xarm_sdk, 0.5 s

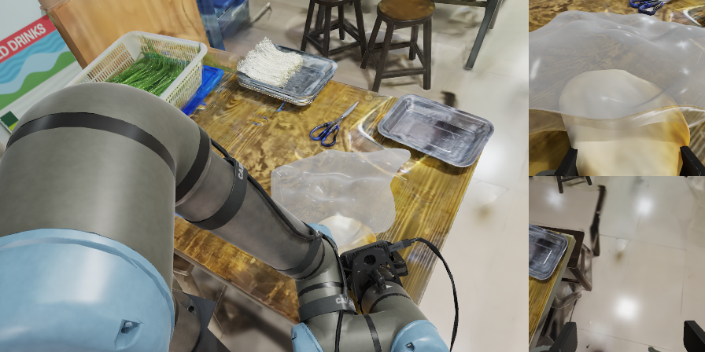R 374 -430 437, 49 0 -87, 1 -100 0, 88. L 242 31 37, 69 35 -63, 52 -85 10, 80. Camera -101 0 768, 54 31 -79, 31 -94 -15
right.set_servo_cartesian([374.0, -429.5, 436.6, 179.8, -29.2, 0.8])
right.set_gripper_position(850)
left.set_servo_cartesian([241.8, 31.2, 36.9, 171.1, -50.5, 38.5])
left.set_gripper_position(772)

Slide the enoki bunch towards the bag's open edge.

left.set_servo_cartesian([240.3, 30.1, 37.2, 170.9, -50.5, 38.8])
left.set_gripper_position(692)
